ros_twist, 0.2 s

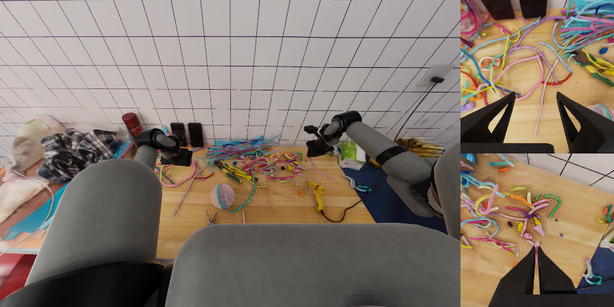R 553 -320 119, 28 8 -96, 26 -96 0, 4. L 501 281 133, 41 -3 -91, -9 -100 -1, 74. Base. Camera 63 60 631, 70 0 -71, 0 -100 -1

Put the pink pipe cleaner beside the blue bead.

right_twist: {linear: {x: 0.024, y: -0.122, z: -0.013}, angular: {x: -0.01, y: -0.02, z: -0.71}}
right_gripper: {position: 0.000}
left_twist: {linear: {x: 0.000, y: 0.000, z: 0.000}, angular: {x: 0.00, y: 0.00, z: 0.00}}
left_gripper: {position: 0.075}
cmd_vel: {linear: {x: 0.000, y: 0.000}, angular: {z: 0.00}}
